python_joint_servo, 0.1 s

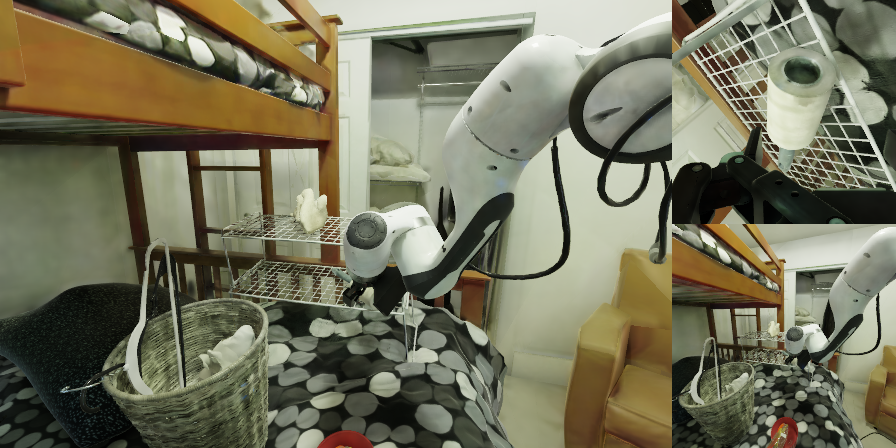R joints 48 28 -41 -114 -68 158 60, 711 62 243, 63 -45 -64, -5 79 -61, 88. Camera 57 534 590, 84 -49 -22, -50 -86 0
arm.servo_j([0.837, 0.490, -0.721, -1.988, -1.188, 2.765, 1.040])
arm.gripper.move(0.088)

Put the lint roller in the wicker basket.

arm.servo_j([0.846, 0.484, -0.739, -2.006, -1.216, 2.761, 1.078])
arm.gripper.move(0.087)
